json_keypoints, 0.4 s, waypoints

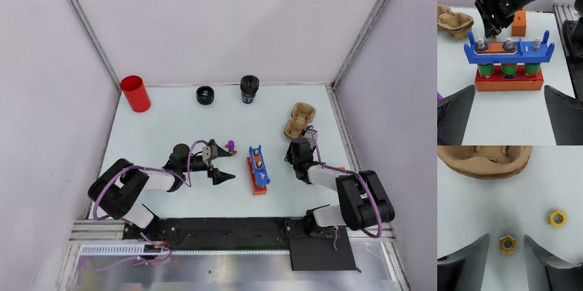R 307 -295 39, 74 -25 -62, -34 -94 -2, 45. L 210 0 153, 11 -99 -4, -99 -11 1, 87. Camera -183 30 969, 51 1 -86, 0 -100 -2
{"right": {"points": [218.0, -264.1, 113.4, 318.3, -264.1, 40.0, 296.5, -324.9, 38.7]}, "left": {"points": [196.9, 118.9, 157.9, 157.2, -6.2, 153.1, 263.5, 5.8, 152.1]}}

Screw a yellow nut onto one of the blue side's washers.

{"right": {"points": [214.6, -263.3, 98.0, 311.6, -263.2, 20.1, 290.0, -324.8, 20.5]}, "left": {"points": [196.7, 119.0, 157.7, 156.6, -6.1, 152.9, 263.6, 5.9, 151.8]}}
